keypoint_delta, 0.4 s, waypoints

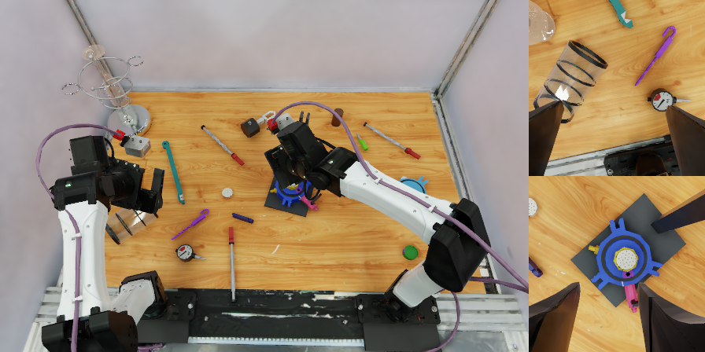R 48 781 472, -32 71 62, 85 -7 51, 54. L -311 758 387, 16 82 55, 96 -1 -27, 93. Camera 962, -2 86 50, 100 2 0

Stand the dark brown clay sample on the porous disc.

R555524506476415555472422544 L500500500500500500500500500
